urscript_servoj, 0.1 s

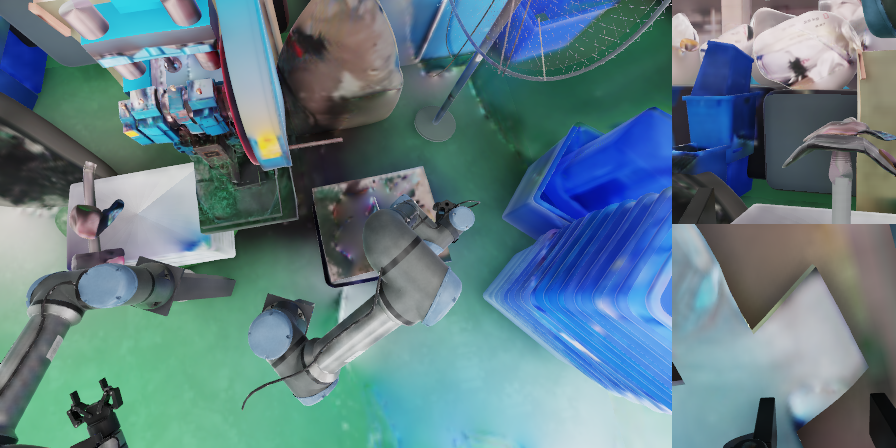R joints -122 -145 -95 -30 90 -45, 472 -687 -132, 0 0 -100, 20 -98 0, 44. L joints 113 -146 -94 -129 73 182, -342 310 63, 76 63 15, 64 -77 0, 87. Camera 160 -364 1118, 19 6 -98, 27 -96 0
servoj([-2.1340, -2.5317, -1.6592, -0.5234, 1.5727, -0.7814]) # right
rq_move(126) # right
servoj([1.9750, -2.5523, -1.6346, -2.2491, 1.2823, 3.1682]) # left
rq_move(0) # left

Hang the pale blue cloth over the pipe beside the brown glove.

servoj([-2.1339, -2.5380, -1.6573, -0.5185, 1.5725, -0.7814]) # right
rq_move(125) # right
